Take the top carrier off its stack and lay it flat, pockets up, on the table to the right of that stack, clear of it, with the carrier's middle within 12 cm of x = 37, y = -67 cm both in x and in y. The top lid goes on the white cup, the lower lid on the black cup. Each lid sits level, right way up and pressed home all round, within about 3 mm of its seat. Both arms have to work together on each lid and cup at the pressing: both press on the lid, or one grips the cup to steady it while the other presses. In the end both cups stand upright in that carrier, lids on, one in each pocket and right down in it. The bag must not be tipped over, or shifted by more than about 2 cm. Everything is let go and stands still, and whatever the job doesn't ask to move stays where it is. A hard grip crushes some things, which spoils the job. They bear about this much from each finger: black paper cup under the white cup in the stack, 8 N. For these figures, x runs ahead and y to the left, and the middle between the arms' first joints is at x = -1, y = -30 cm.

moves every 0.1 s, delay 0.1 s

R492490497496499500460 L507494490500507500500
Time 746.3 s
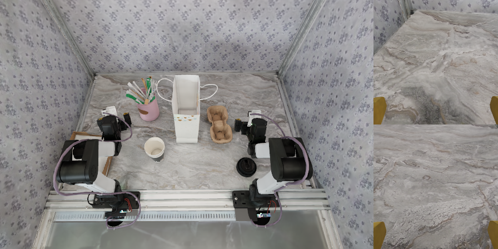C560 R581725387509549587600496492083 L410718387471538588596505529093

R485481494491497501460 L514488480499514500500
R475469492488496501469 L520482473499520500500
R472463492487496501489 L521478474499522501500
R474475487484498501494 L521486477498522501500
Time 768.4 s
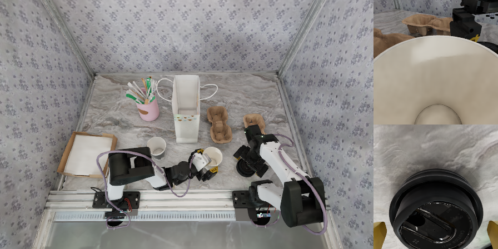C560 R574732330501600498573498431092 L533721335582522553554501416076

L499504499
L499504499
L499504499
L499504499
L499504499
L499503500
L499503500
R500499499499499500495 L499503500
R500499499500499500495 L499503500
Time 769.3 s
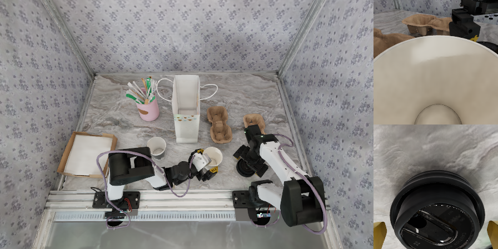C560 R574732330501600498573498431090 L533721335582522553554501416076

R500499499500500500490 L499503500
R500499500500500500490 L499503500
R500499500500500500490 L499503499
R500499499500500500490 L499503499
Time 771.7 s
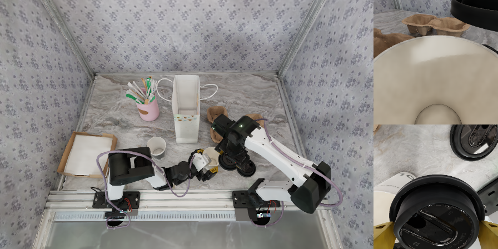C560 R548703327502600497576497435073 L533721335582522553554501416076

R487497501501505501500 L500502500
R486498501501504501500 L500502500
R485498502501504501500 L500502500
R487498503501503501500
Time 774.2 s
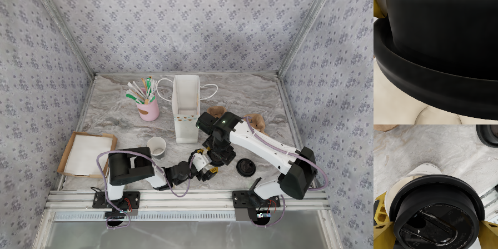C560 R535703331501600498573498431073 L533721335582522553554502416076

R492501505
R492502505
R492502504
R495502503
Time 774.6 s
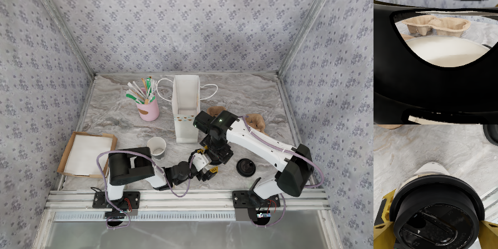C560 R533703333501600498573498431073 L533721335582522553554502416076

R497501502
hold
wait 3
R501503500
R501505500
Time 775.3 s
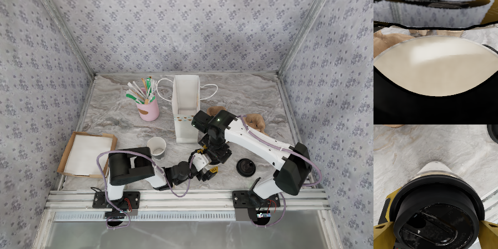C560 R532703333501600498573498431073 L533721335582522553554502416076

R502509499
R503513499
R504516497
R504516497
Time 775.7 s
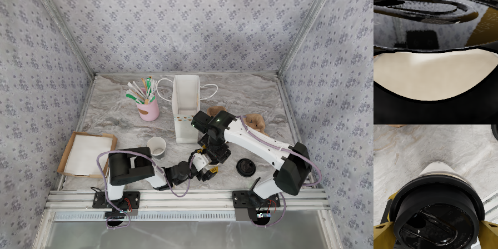C560 R532705334500600499573499431073 L533721335582522553554502416076

R504515498
R504515498
R503516498
R503516498
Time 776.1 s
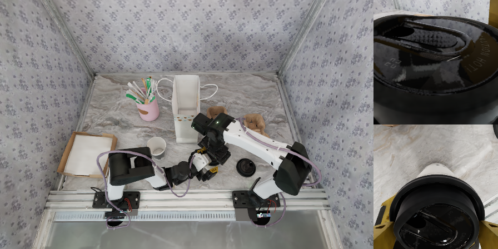C560 R532708333501600498573498431073 L533721335582522553554502416076

R502515499
R503513498
R503512498
R503510498
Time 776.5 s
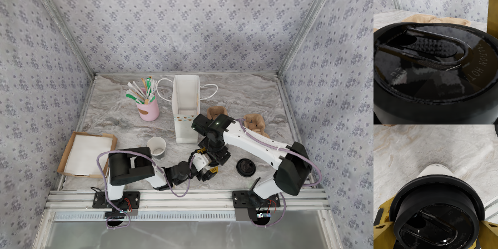C560 R532709333501600498573499431073 L533721335582522553554502416076

R503507498
R503505498
R503503498
R502503499
R502503499
R502503499
R502503499
R502503499
R502503499
R502503499
R502503499
R502503499
R502503499
R502503499
R502503499
R502503499
R502501499 L500500500500500500518
R502499499 L500500500500500499518
R502499499 L491492494499500500511
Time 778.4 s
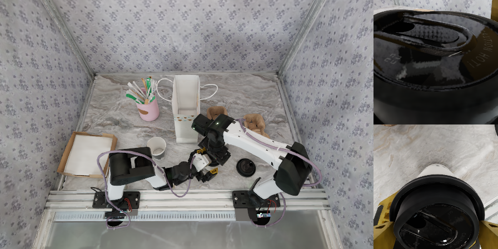C560 R532709333501600498573499431073 L531728334579531552554505416093

R502499499 L484471488499500496500
R502500499 L476460484498500496500
R502500499 L475452481497499496500
R502494499 L475451481497499496500
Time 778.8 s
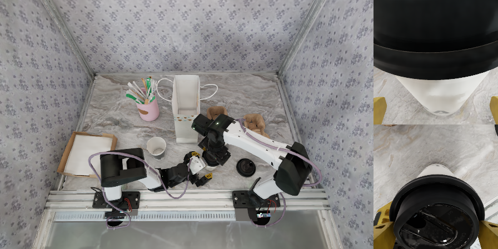C560 R532709333501600498573499431073 L525724330579537550552506415093

R502488499 L472456482496498498500
R502486499 L472466486496496499500
R506472503 L463464489495495502500
R510460505 L453462489494495504500
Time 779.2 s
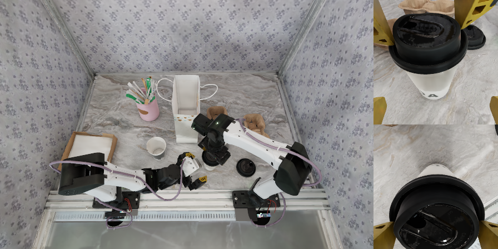C560 R531706334500600499572500431073 L515712323578542546549504413093

R516457508 L448465499496497501500
R523462508498499497500 L450473508498500497500
R527469507497497496500 L453487513499503497500
R521477502497496496500 L468497508500504498500
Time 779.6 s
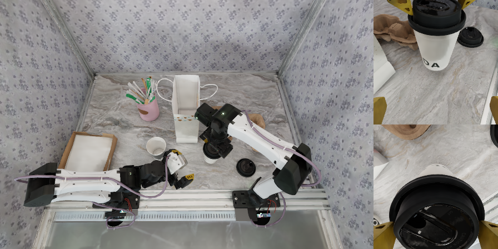C560 R534697339498600501571502429073 L501705325577543548552502415093

R526483507499495497500 L475493506502508495500
R533487514500494497500 L476489509503511492500
R539487523502495497500 L469486517504511490500
R530487516502494498500 L482482508505512490500
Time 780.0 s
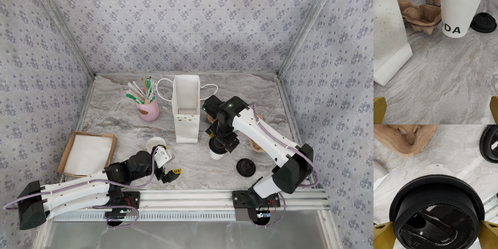C560 R543695345500600500570500429073 L487707333576545547553499415093

R529487517503492498500 L487483501506516490500
R531488520504492498500 L485484501507518489500
R538488527505493498500 L475484510508515489500
R529489522505493498500 L484482504510515489500
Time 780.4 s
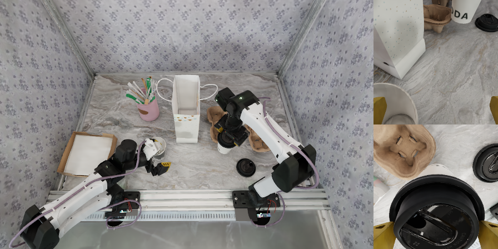C560 R553695351501600501571500430073 L477707339580541543549495413093

R527489524506492499500 L487481498511519489500
R528490528506492499500 L484483499511520490500
R533490536507493500500 L474484507511517490500
R525490531507493500500 L483480503512516491500
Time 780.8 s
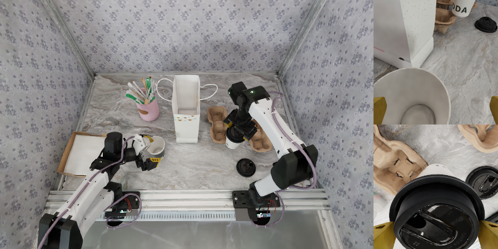C560 R562695358501600502573501431073 L468709343586537536542491410093

R524490530508492500500 L489479496514517492500
R526489531508491500500 L489480493515516492500
R533488537509493500500 L483482496514513493500
R526489531508493500500 L487483497513510494500
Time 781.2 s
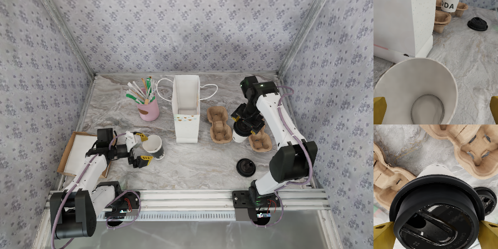C560 R570695365501600505574502433073 L463708343590532529533493406093

R524490530508493500500 L496484494512508495500
R523490529508493500500 L503483492513506496500
R525489531508494500500 L503481497512504496500
R522489529507495500500 L502482501510502496500
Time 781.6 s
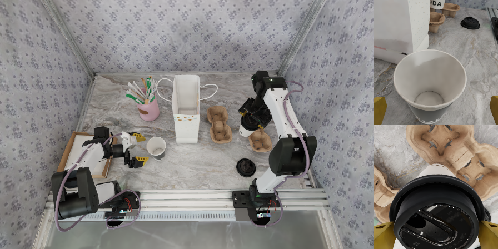C560 R578696372502600507576503435073 L462708341592530524527494404093

R513489522507494501500 L501483502509501497500
R510490518506496501500 L501483504508500497500
R509490516505498501500 L500485504507500497500
R510491517505500501500 L500489503505500498500
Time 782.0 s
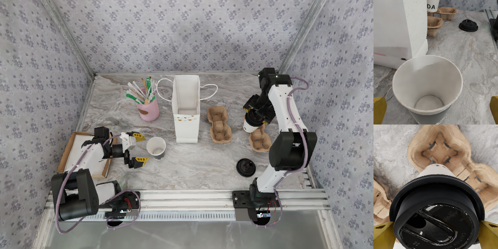C560 R582696376502600508577504436073 L462705341593526525526499403093

R510491516504500501500 L500495502
R509491514504500501500
R509490514505500501500
R509490513505500501500
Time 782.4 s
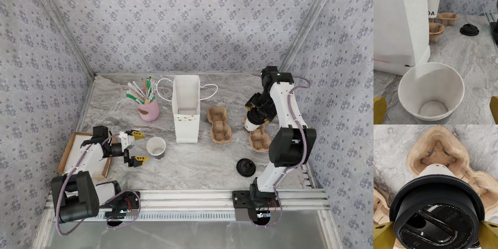C560 R585697378502600508575503434073 L462703342594525525526501403093

R509490513504500501500
R506489512505499501500
R504489510504499501500
R502489508504498501500
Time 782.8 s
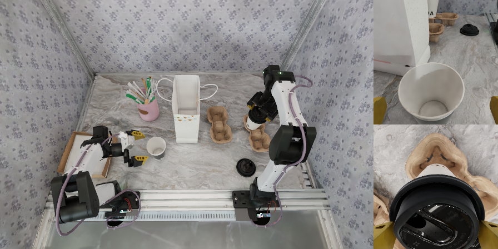C560 R586697380502600508574504433073 L462703342593525525526501403093

R502489508505498501500
R502489508505498501500
R502489507504498501500
R502490506504499501500
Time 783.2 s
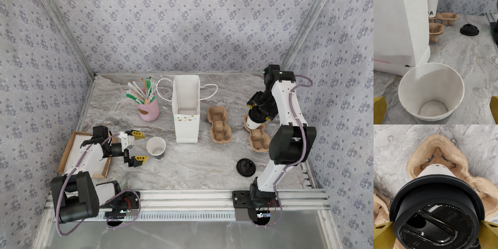C560 R586696381502599511575506434073 L462703342593525525526501403093

R501494503
hold
hold
hold
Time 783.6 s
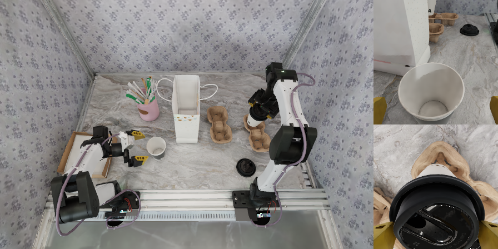C560 R587695382501599512575507434073 L462703342593525525526500403093

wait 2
R501500500 L500510502
R502501500 L500519503500500499500
R504502501499501500500 L501528503
R505503501 L501533503498500498500
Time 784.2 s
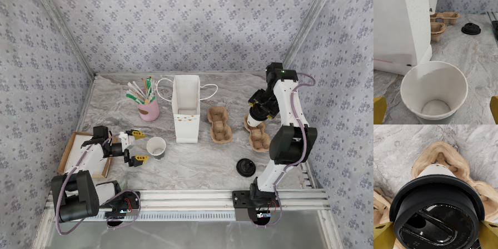C560 R587695382501599512574507434073 L462708342593525526526500404093

R505504502498502500500 L503532504500500497500
R505506503 L504530505502500497500
R504507504 L509524505502501497500
R503507503498501500500 L512518507503501497500
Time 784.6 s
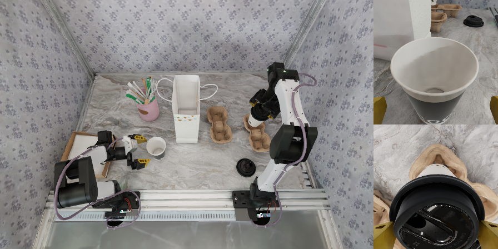C560 R589696382502599511574506432073 L464718343594524526527498404093

R502508504497501500500 L516511508503501498500
R501510504497501500500 L517507509
R501511505496501500500 L517505511
R501511505496501500500 L516506512501497500500
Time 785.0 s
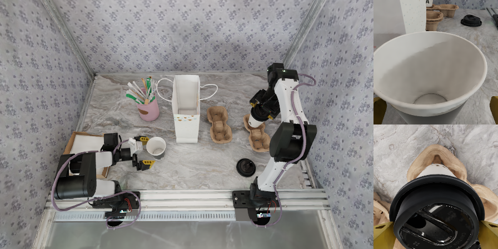C560 R589698383501600508573505432073 L470720343595521522523498403093

R501514506496501501500 L510506511501496501500
R501517505495501501500 L505504510502496501500
R501517505495501501500 L500502509502496501500
R501516506495500500500 L500504505501497502500
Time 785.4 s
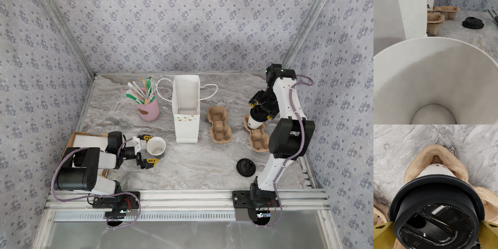C560 R589703384501600503573501432072 L471720346595520524525499403093

R500513506496500500500 L500506501500498502500
R500509505 L500507500
R500508504 L499506500
R500509504498500500500 L499505500
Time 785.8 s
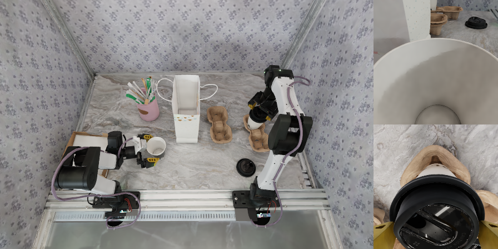C560 R589705385500600501573500432072 L471721346594521525526500403093

R500511505497500500500 L500502500
R500513505496500500500
R500510504
R499506502
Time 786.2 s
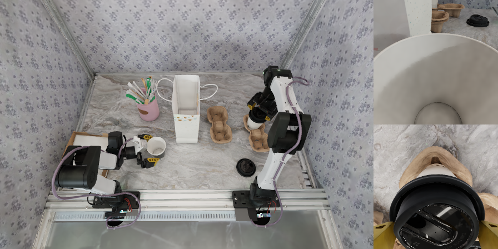C560 R590708386500600498573499432072 L471721346594522526527499404093

R499503502
R499502502
R499502502
R499503501
R499503500
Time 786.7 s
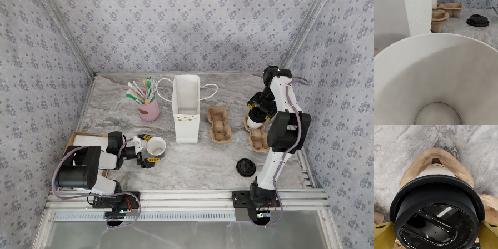C560 R590708386500600498573499432072 L471721346594522526527499404093

R499503500
hold
hold
hold
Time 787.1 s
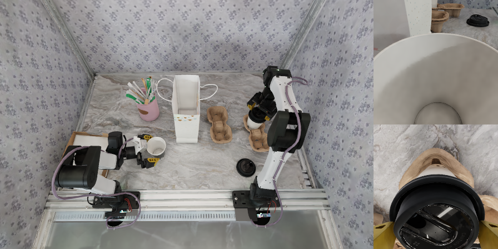C560 R590709387500600498573498432072 L471721346594522526527499404093

R501499499500501500521 L500500499500500500495
R501498499500501500521 L500500499500500500495
R500498499500501500513 L500500499500500500495
R500498499 L500499500500500500495
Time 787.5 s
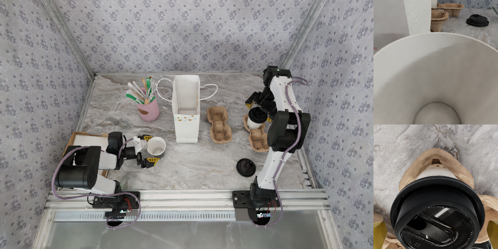C560 R590709387500600498573499432092 L471722346594522526527499404087

R500486498 L500499500500500500495
R500474498 L500499500500500500495
R496473486 L500499500500500500495
R492480469496500500500 L500500500500500500495
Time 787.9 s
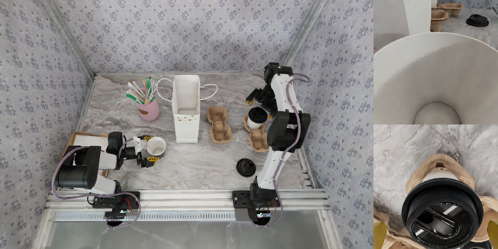C560 R590703390501600502573501432092 L471722346594522526527499404080

R489495452494501501500 L500500500500500500495
R486498445497501500500
R485500446
R489498467504501500500
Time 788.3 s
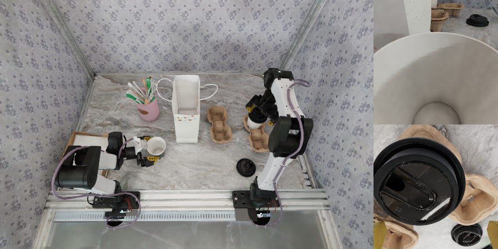C560 R587705374500600493573496432092 L471722346594522526527499404076

R490502474505501500500
R490507472505501500500
R487510462504501500500
R489503473505501500500
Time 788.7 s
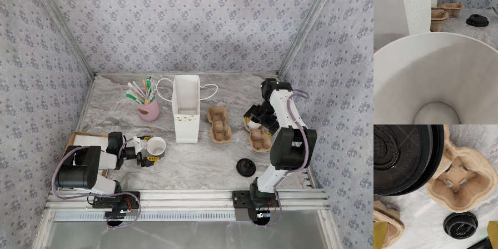C560 R584708363500600492574495433092 L471722346594522526527499404076

R490503475506502500500
R489508472505502500500
R487513461503502500500
R490507472504502500500
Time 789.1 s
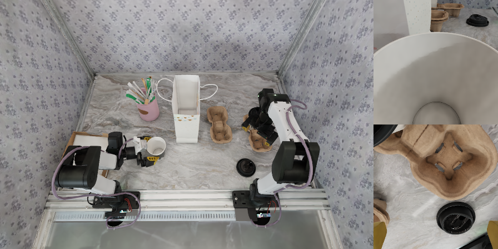C560 R581711353500600494574495433092 L471722346594522526527499404076

R490506473504502500500
R490509470504502500500
R487514460503501500500
R491509470503502500500
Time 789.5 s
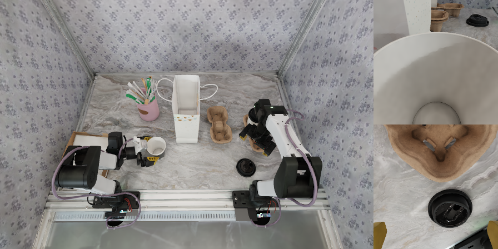C560 R577714341501600495574496433092 L471722346594522526527499404076

R492511473503503500500
R492516473502503500500
R491518469
R494519478503502500500
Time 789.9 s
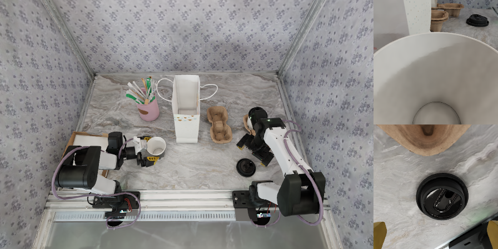C560 R575719332501600495574496433092 L471722346594522526527499404076

R496520487503503501500
R498521492503503501500
R498515496503502501500
R498512500504501501500
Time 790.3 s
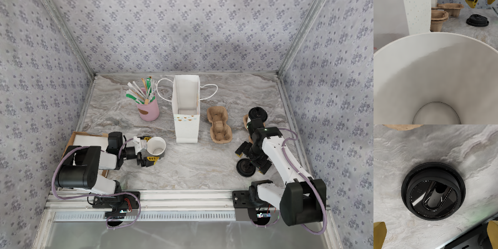C560 R575724329501600495573496432092 L471722346594522526527499404076

R498511501504501501500
R498513500503501501500
R498513499
R498512499
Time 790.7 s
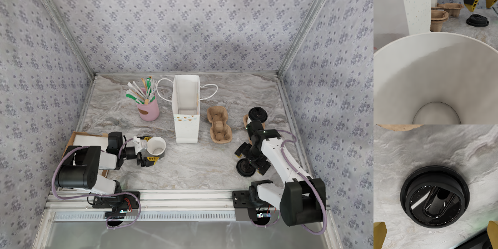C560 R575726330501600496573497432092 L471722346594522526527499404076

R499513499
R499512498
R499510498
R499507498
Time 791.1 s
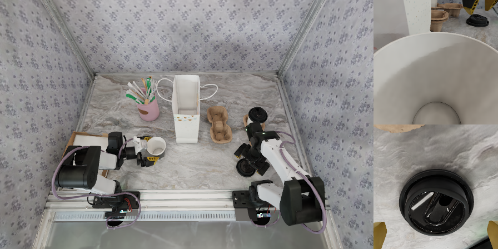C560 R575729331501600497573498432092 L471722346594522526527499404076

R499505497
R499505496
R499505495
R499503496
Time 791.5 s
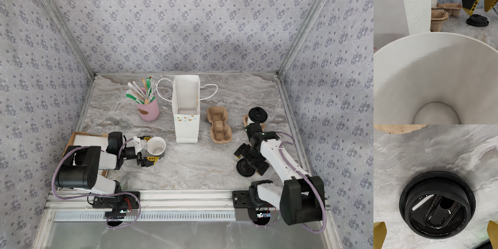C560 R575730330501600497573497432092 L471722346594522526527499404076

hold
hold
hold
hold
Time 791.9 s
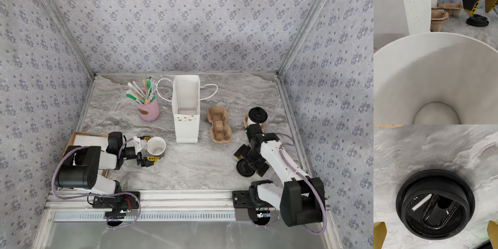C560 R574730330500600498573498431092 L471722346594522526527499404076

hold
hold
R499504500
R499507500
R499509500
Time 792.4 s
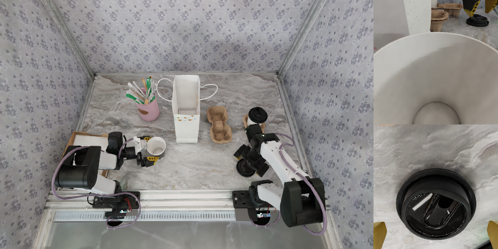C560 R574731329500600498573498432092 L471722346594522526527499404076

R499507501
R500507501
R500508501
R500510501
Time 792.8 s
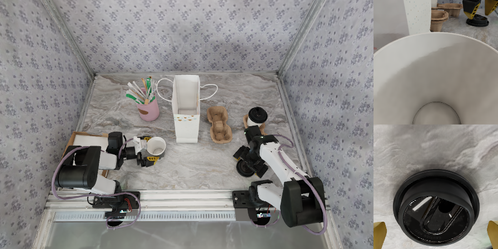C560 R574733329500600498573499432092 L471722346594522526527499404076

R500508501
R500505502
R500502502
R500502501
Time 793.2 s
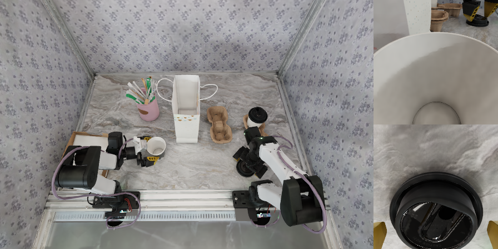C560 R574734329500600499573499431092 L471722346594522526527499404076

hold
hold
hold
hold
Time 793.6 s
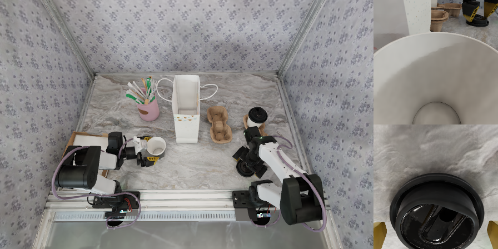C560 R574735329500600498573498432092 L471722346594522526527499404076

hold
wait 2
R500500500500500500495 L503492500
R500500500500500500495 L506484499
R500499500500500500490 L515483497
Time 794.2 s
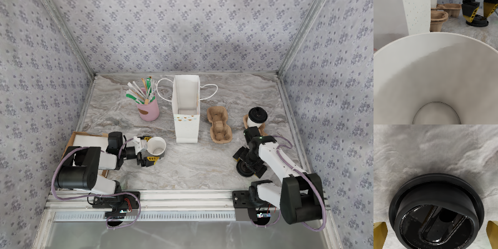C560 R574735329500600498573498432086 L473718345594521525525503403076

R500500500500500500490 L522487495
R500500500500500500490 L531496494495498500500
R500500500500500500490 L535498496497495500500
R500500500500500500490 L535496502500493499500
